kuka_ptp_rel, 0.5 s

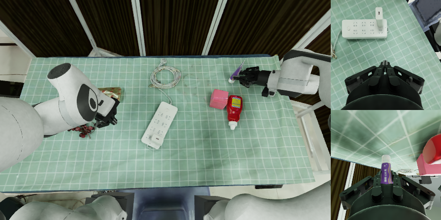R joints -45 44 25 -104 62 132 2, 665 -354 72, 46 72 -52, -84 55 1, 29. L joints -14 -8 19 -156 -16 140 87, 367 240 120, -11 -23 -97, -91 41 0, 1. Camera 124 24 852, 38 -1 -92, 4 -100 2

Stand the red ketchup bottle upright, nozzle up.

R: PTP_REL {A1 -0.11, A2 0.20, A3 0.05, A4 0.13, A5 0.11, A6 -0.20, A7 -0.19}
R: GRIP(84.6)
L: GRIP(63.0)
